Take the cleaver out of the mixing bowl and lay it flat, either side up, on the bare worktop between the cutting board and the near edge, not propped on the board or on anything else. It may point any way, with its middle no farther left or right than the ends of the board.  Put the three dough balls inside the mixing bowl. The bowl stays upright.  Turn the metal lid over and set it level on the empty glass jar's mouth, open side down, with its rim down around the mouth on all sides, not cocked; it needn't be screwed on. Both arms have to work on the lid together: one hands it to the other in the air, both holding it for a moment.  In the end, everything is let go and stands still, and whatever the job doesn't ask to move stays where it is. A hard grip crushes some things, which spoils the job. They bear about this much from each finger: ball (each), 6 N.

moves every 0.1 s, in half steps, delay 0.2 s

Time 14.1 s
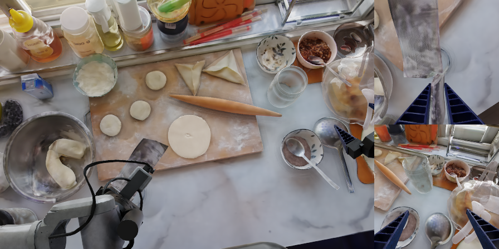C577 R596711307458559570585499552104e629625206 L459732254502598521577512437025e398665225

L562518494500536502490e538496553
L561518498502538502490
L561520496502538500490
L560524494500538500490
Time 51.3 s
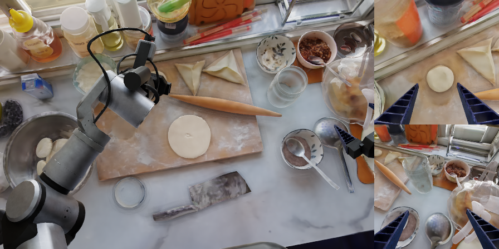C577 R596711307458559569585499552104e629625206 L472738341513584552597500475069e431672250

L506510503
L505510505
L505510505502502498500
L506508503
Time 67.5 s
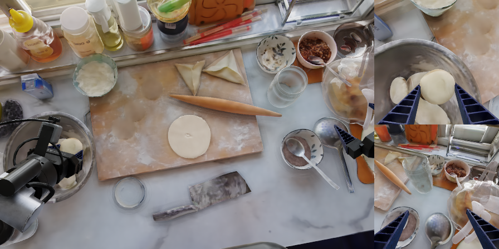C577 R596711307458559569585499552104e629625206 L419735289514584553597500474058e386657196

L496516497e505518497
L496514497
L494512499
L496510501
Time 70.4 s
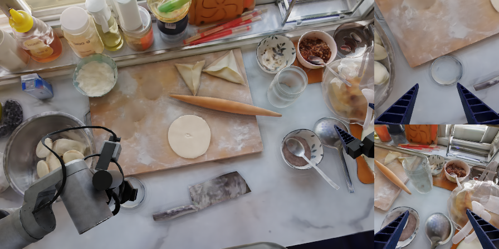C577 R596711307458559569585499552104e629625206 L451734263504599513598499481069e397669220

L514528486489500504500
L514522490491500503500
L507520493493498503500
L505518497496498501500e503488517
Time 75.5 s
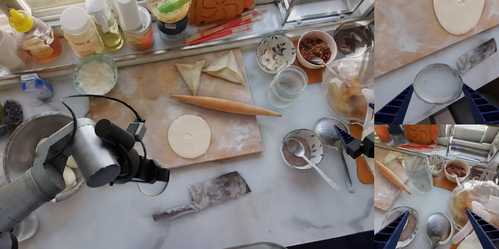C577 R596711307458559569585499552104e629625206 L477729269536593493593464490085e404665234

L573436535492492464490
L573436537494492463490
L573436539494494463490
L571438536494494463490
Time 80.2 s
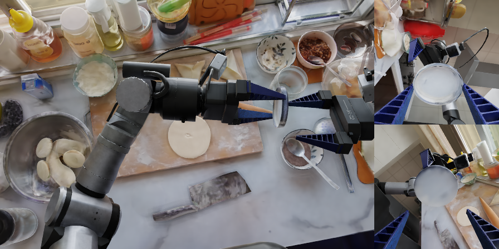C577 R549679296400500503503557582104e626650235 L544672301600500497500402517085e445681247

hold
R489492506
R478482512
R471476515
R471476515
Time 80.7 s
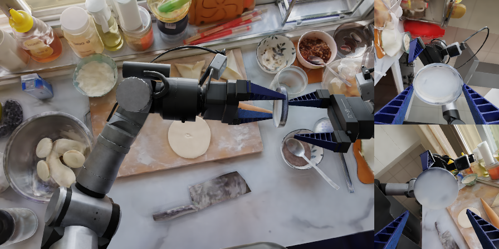C577 R547677297400500503503558582104e625651236 L544672301600500497500402517085e445681247

R473478514
R476480512
R487488508
R496496501
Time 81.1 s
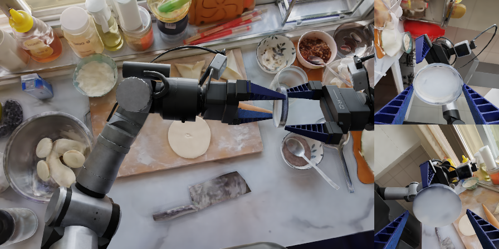C577 R542673300400500503503557582104e625650238 L544672301600500497500402517085e445681247

hold
hold
R500502500500500498460
R500502500500500498460
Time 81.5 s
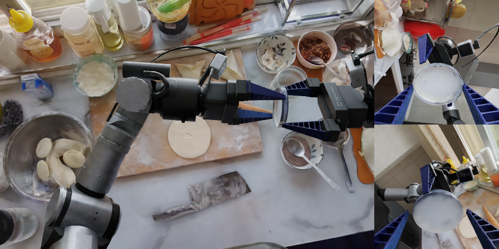C577 R541671300400500503502557582104e624650239 L544672301600500497500402517085e445681247

R500502500498500500460
R500500500498500500460
R500500500500500500460
R500500500500500500460
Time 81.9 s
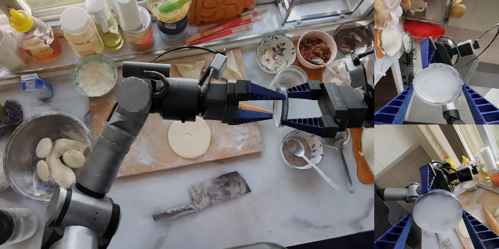C577 R541672300400500503503557582084e624649239 L544672301600500497500402518085e445681247

hold
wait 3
L500500500500500500519
L500500500500500500519
L500500500500500500516
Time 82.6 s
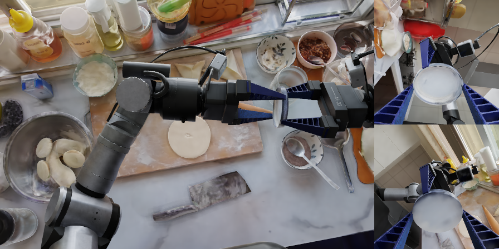C577 R541672300400500503503557582084e624649239 L544672301600500497500402518086e445681247

hold
L478498500e471492501
L453498500e456492499
L439490504
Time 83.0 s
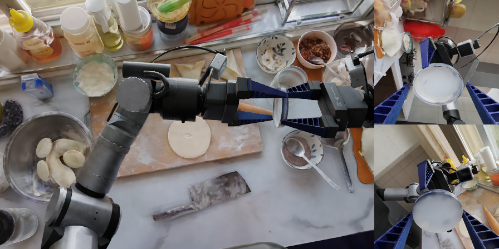C577 R541672300400500503503558582084e624649239 L543672300600499497500402517102e444680247

L437472500
L427450502
L421442501
L435450501
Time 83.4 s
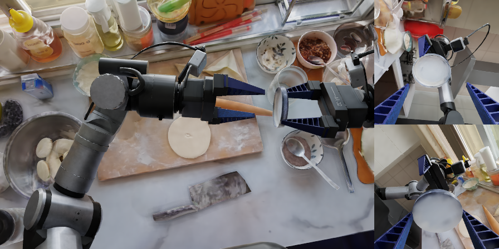C577 R541672300400500503503557582084e624649239 L531668301600500497500402518102e435678247

L453464502
L478482500
L492494501
hold
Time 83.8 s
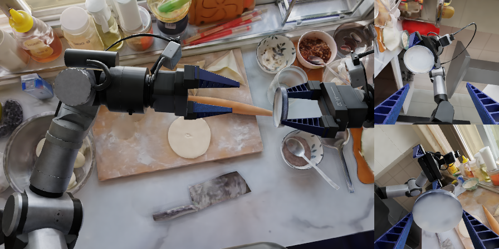C577 R541672300400500503503557582084e624649239 L519659301600500497500401517102e428674247

hold
R504508503497502491490
R507514505494504485490
R513520506491506478490
R515524507490508474490
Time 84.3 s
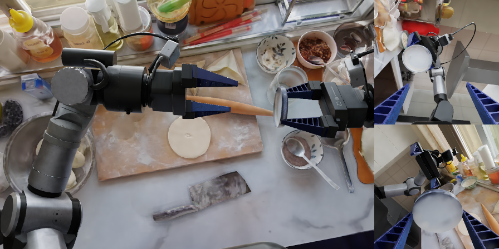C577 R541673301400504504506558581084e625647239 L519658301600500497500401517102e428674247

R515524509492508472490
R515524507492508472490
R515524507490508472490
R515524507490508474490
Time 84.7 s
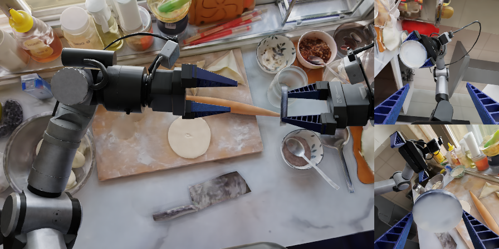C577 R544677303403523509521560577084e626639238 L519659301600500497500402517102e428674247

R515522509492508474490
R515522509492508472490
R515520507492506472490
R515520507492506474490
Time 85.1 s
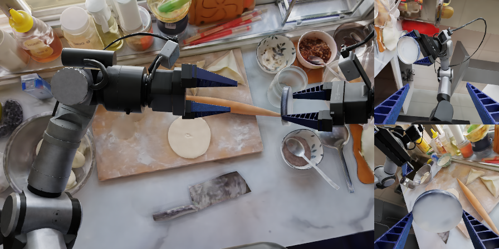C577 R548683304410542513538560571084e626630237 L519659301600500497500402517102e428674247

R515520509492508474490
R515520509492508474490
R513520508492508474490
R513520508492508474490
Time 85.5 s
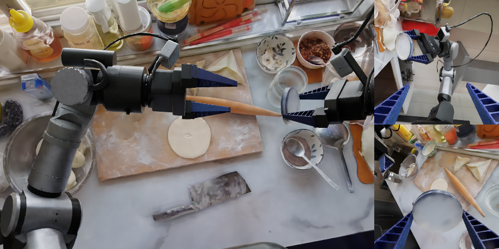C577 R552688306421560514553555564084e625626238 L519659301600500497500402517102e428674247

R511520506492506474490
R513520508492506474490
R511518508492506474490
R511518506492506474490
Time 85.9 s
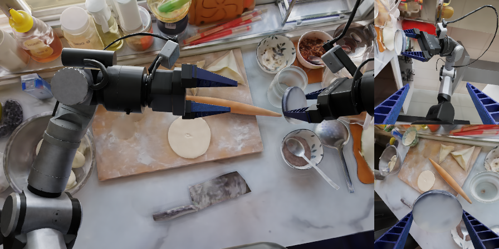C577 R555693308436575514568547557084e623627241 L519659301600500497500402517102e428674247

R511520506492506474490
R513520506490506474490
R513520508490506474490
R512520510492508474490
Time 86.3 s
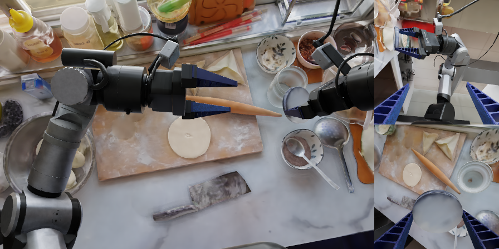C577 R559698309453587512579536550084e621630247 L519659301600500497500402517102e428674247

R513520508492508474490
R513518506492506476490
R507510505494504485490e482486523
R507510505494504487490e483480519
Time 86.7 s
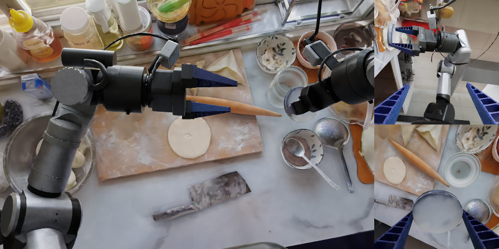C577 R562702311471595508587522544084e616634255 L519659301600500497500402517102e428674247

R513512506495506483490
R512514504495506483490
R510512504494504485490
R507512505494504485490
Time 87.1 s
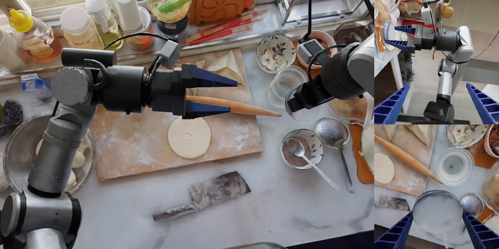C577 R564705312483598505591514540084e612632260 L519659301600500497500402517102e428674247

R507510505496504487490e477480518
R508510503496504487490e479474515
R510504504497504491490
R504506501499502496490
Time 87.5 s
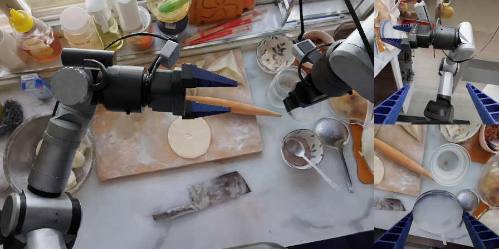C577 R566707312493600502593506537084e608632264 L519659301600500497500402517102e428674247

R506506501499502496490
R506508503497502493490e487482508
R506506503499502494490e487476508
R505504505
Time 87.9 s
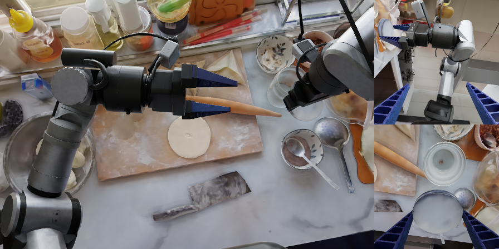C577 R567708313497600501593503536084e606631265 L519659301600500497500402517102e428674247

R504504501498502498490
R504504503
R504504503e491482503
R504506501e492478501
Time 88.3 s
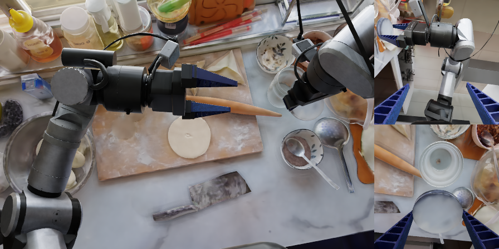C577 R568709313500600500594500535084e604628266 L519659301600500497500402517102e428674247

R508502503
R506504503
R504504503
R504506503
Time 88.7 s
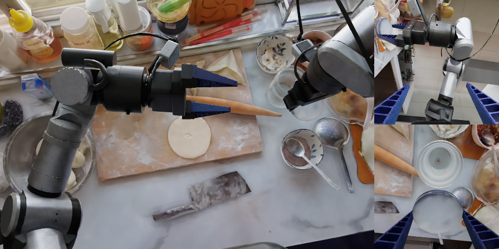C577 R568710314500600500594500535084e603625267 L519659301600500497500402517102e428674247

R504506501e493484503
R504504503e491482503
R506500503
hold
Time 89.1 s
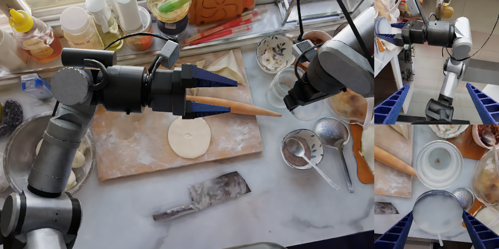C577 R569712314500600500594501535084e603625267 L519659301600500497500402517102e428674247

hold
hold
R496500510
R492500521
R490500525
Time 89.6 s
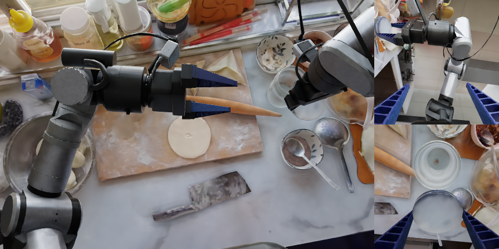C577 R569712314500600500594500535084e602624267 L519659301600500497500402517102e428674247

R492500523
R490500523
R490500525e469492517
R490500525e467490517
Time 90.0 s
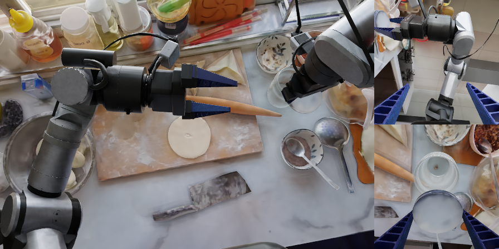C577 R568712319500600500594500535084e598625270 L519659301600500497500402517102e428674247

R495500528
R492500525
R492500523
R496500513
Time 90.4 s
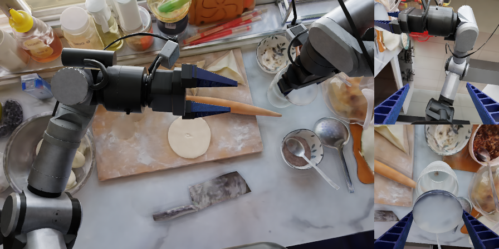C577 R566712324500600500594500535084e593624273 L519659301600500497500402517102e428674247

R494500511
R494502513e476498510
R491502515e474498510
R499502516
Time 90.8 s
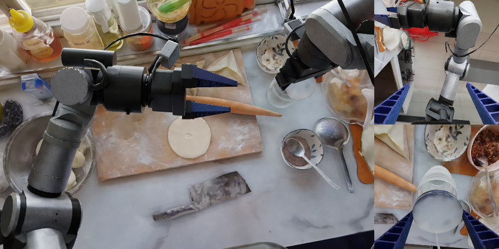C577 R564712327500600500594500535084e589625275 L519659301600500497500402517102e428674247

R496504513
R496504510
R497504508
R497506504
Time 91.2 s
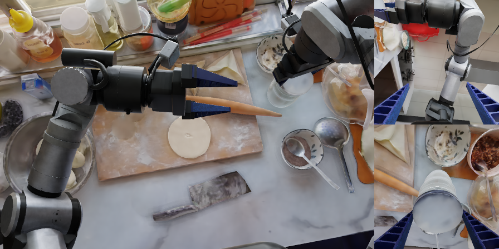C577 R564713331500600500594500535084e585626276 L519659301600500497500402517102e428674247

R498510500
R498510500
R498508502
R498508502
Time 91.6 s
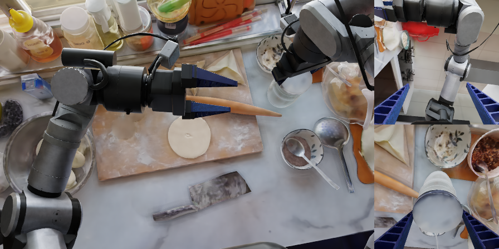C577 R563714331500600500594500534084e584627277 L519659301600500497500402517102e428674247

R498508500
R498508500
R498508500
R500508500
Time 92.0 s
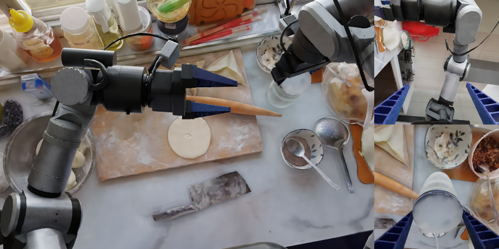C577 R563715331500600500594500534084e584627277 L519659301600500497500402517102e428674247

R500508500
R500508500
R500508500
R502508500
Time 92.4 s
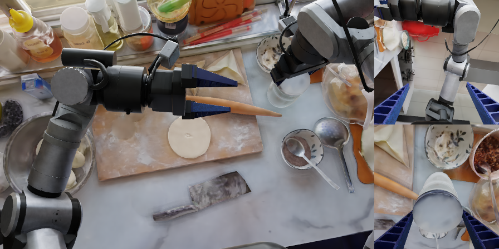C577 R563716331500600500594500534084e584628277 L519659301600500497500402517102e428674247

R500508500
R500506500
R500506500
R500504498
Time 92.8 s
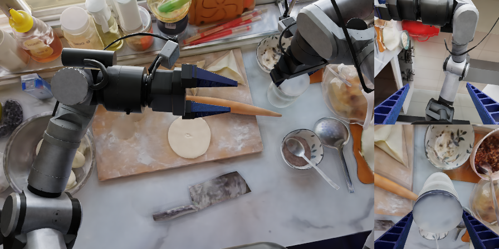C577 R563717332500600500594500534084e584629277 L519659301600500497500402517102e428674247

R500504498
R500504498
R500504498
R500504498
R500504498
R500504498
R500504498500500498520
R500504498500500498520
R500504498498498500517
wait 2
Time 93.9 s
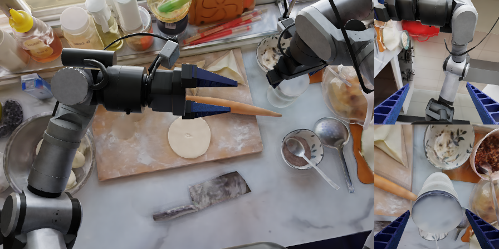C577 R563718331500600500594500535101e584629277 L519659301600500497500402517102e428674247

hold
hold
R500482500
R500464500
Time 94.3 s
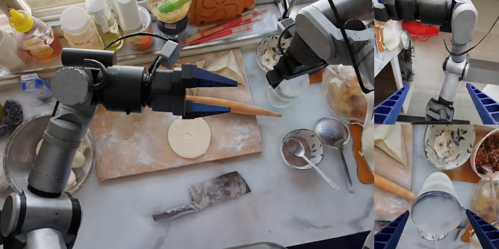C577 R563718331500600500594500535103e583629277 L519659301600500497500402517102e428674247

R503442492
R507432481
R511434469
R513442460
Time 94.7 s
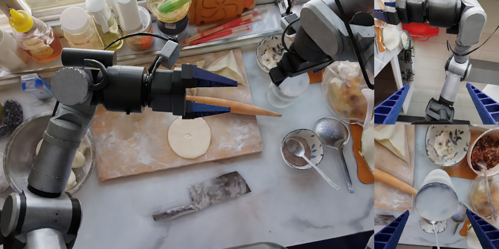C577 R564710330500600499594500535103e585625276 L519659301600500497500402517102e428674247

R512456464
R508468475
R504486488
R501496496
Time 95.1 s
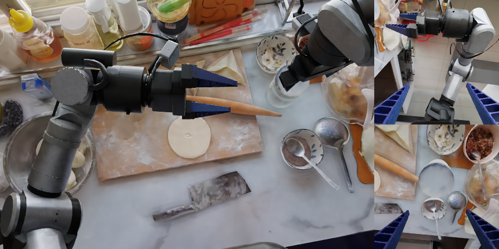C577 R566699323500600499594500535103e592618271 L519659301600500497500402517102e428674247

hold
hold
hold
hold
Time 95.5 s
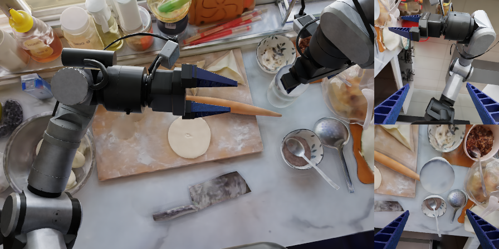C577 R566698322500600499594500535103e594617270 L519659301600500497500402517102e428674247

hold
hold
hold
hold
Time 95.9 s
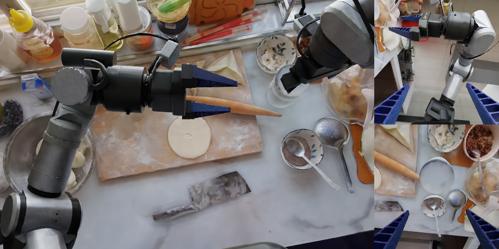C577 R566698322500600499594500535103e594617270 L519659301600500497500402517102e428674247

hold
hold
hold
hold
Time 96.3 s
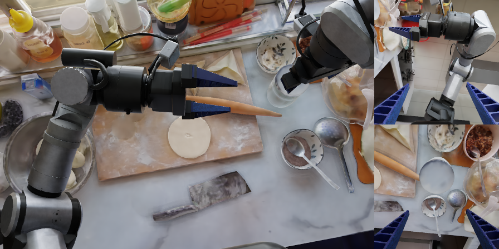C577 R566698322500600499594500535103e594617270 L519659301600500497500402517102e428674247

hold
hold
hold
hold
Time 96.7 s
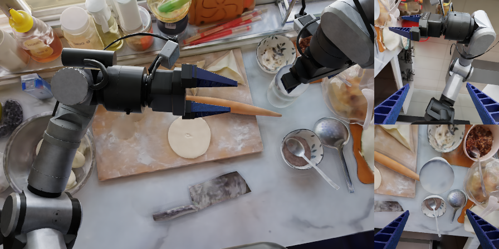C577 R566698322500600499594500535103e594617270 L519659301600500497500402517102e428674247

done
